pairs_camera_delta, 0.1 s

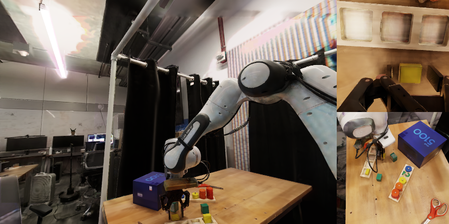R 33 468 613, 6 98 -17, -98 2 -19, 53. Camera 392, -4 -99 14

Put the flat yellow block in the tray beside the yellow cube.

position x=-2 y=+1 z=+3 rotation rx=+1.4 ry=+1.1 rz=+0.8 grip=-5
